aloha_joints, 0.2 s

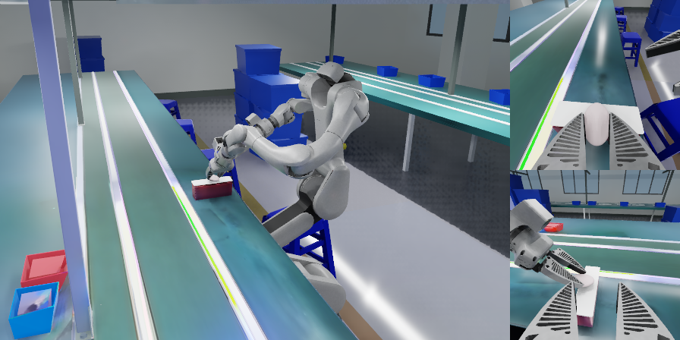R joints -164 -16 43 -167 44 -29 1, 341 -292 183, 87 12 -47, 14 -99 0, 73. L joints 32 25 66 -107 -43 55 -23, 438 -230 107, 7 -73 -68, -99 -10 1, 43. Camera 905 1630 832, -32 -88 -34, -94 34 0
[0.557, 0.433, 1.145, -1.875, -0.757, 0.969, -0.398, 0.35, -2.858, -0.278, 0.744, -2.917, 0.773, -0.508, 0.011, 0.61]

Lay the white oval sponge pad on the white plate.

[0.556, 0.399, 1.155, -1.845, -0.747, 0.960, -0.389, 0.31, -2.857, -0.279, 0.740, -2.916, 0.774, -0.508, 0.009, 0.62]
